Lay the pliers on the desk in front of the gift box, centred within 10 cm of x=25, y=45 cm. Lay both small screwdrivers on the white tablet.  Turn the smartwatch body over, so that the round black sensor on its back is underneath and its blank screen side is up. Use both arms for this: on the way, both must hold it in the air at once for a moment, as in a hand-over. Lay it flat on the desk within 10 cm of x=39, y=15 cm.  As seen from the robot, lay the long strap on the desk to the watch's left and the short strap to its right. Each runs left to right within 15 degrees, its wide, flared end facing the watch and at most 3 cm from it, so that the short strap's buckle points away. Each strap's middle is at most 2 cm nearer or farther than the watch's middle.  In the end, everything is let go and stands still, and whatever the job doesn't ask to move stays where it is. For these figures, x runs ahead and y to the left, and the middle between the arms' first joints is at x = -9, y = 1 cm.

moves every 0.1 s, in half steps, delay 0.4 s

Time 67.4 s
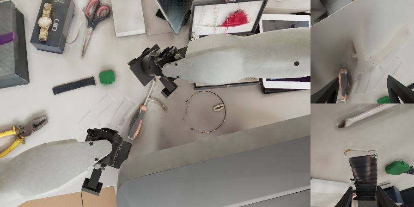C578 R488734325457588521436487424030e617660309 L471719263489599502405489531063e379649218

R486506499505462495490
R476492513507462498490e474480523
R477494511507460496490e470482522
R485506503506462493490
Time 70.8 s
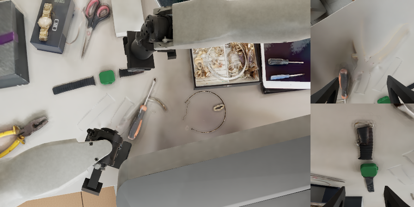C578 R483728327461592494513499401048e607643322 L471719263489599502405489531063e379649218

hold
hold
hold
hold
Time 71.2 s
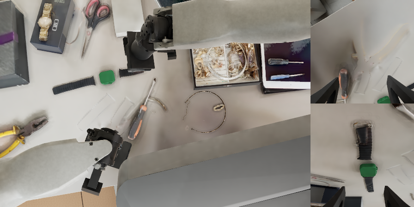C578 R483728326461592494513498401048e607643322 L471719263489599502405489531063e379649218

hold
hold
hold
hold
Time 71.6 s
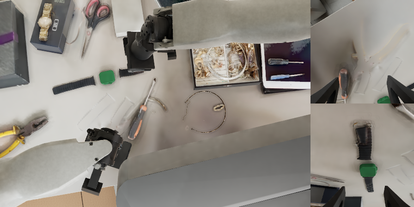C578 R483728326461592493513498401048e607643322 L471719263489599502405489531063e379649218

done
